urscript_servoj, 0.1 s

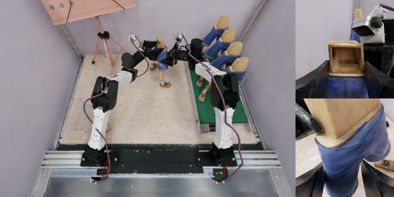R joints 11 130 101 23 -64 11, 532 -47 200, 26 96 -4, 92 -26 -29, 59. L joints -21 137 101 70 36 -22, 552 -20 280, 42 -79 45, -89 -46 1, 55. Camera -117 19 860, 50 3 -87, 0 -100 -4
servoj([0.1906, 2.2683, 1.7585, 0.3977, -1.1187, 0.1857]) # right
rq_move(93) # right
servoj([-0.3587, 2.3977, 1.7610, 1.2279, 0.6369, -0.3890]) # left
rq_move(102) # left

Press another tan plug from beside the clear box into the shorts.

servoj([0.1932, 2.2700, 1.7597, 0.3995, -1.1358, 0.1777]) # right
rq_move(205) # right
servoj([-0.3587, 2.3974, 1.7610, 1.2270, 0.6372, -0.3882]) # left
rq_move(214) # left
